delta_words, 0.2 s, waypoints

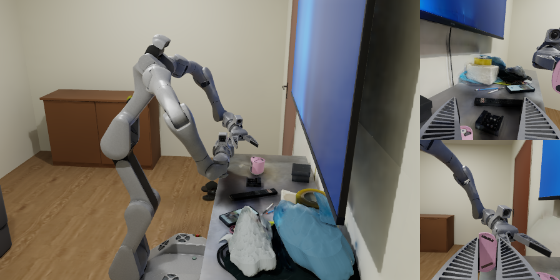R 79 659 1807, 10 0 100, 99 -2 -10, 30. L 200 723 1888, 26 15 -95, -96 -5 -27, 108. Base. Camera 887, 0 34 94, 100 0 0

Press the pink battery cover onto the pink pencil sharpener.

R right 0 tipright 1 close 4 L left 19 up 33 near 7 tipnear 5 cw 12 tipright 2 open 1 B500500500
